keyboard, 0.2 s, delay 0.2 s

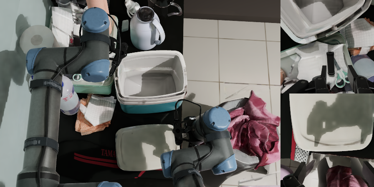R 170 1305 291, -21 98 -1, -8 0 100, 88. L -147 1126 530, -7 100 3, -38 0 -92, 36. Camera 1382, 0 94 35, 100 0 0

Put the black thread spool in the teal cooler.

L> a1 f1 w1
